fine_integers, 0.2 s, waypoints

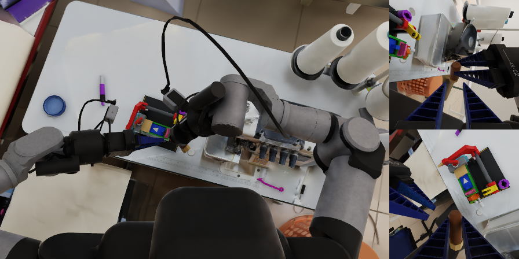R 301 52 229, -4 51 -86, 67 -62 -40, 22. L 282 97 241, 19 -91 -37, 8 -36 93, 31. Camera 145 -1 1159, 18 0 -98, 0 -100 0
30134,5234,22852,-24389,-9541,-2088,2200,28183,9733,24109,19451,2078,1302,3071

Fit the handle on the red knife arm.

29768,5310,22852,-23683,-11716,-2317,0,28175,9738,24098,19445,2089,1286,3126
